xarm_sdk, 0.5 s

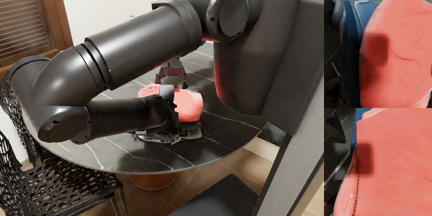R 415 -16 31, 1 1 -100, 50 87 1, 92. L 194 171 28, 46 -33 -82, -58 -81 1, 92. Camera -321 549 655, 65 -46 -60, -57 -82 0
right.set_servo_cartesian([415.3, -16.1, 31.1, 179.3, 0.4, 150.0])
right.set_gripper_position(850)
left.set_servo_cartesian([194.5, 170.7, 28.1, 179.5, -34.6, -35.2])
left.set_gripper_position(850)

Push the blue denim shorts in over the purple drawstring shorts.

right.set_servo_cartesian([423.8, -11.1, 42.7, 179.7, 3.9, 155.1])
left.set_servo_cartesian([190.6, 176.0, 26.3, 180.1, -29.6, -36.6])
